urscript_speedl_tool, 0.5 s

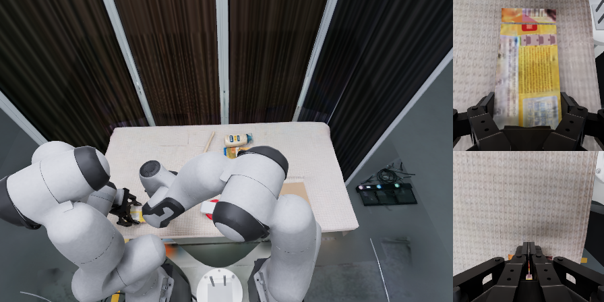R -257 1058 426, -3 100 0, 8 1 -100, 1. L -395 1121 419, 50 86 2, 4 0 -100, 68. Camera 1137, 0 83 56, 100 0 0

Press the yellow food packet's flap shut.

speedl(in_tool([0.001, 0.002, 0.000, -0.01, 0.01, 0.01]), a=5) # right
rq_move(255) # right
speedl(in_tool([0.000, 0.000, 0.000, 0.00, 0.00, 0.00]), a=5) # left
rq_move(169) # left
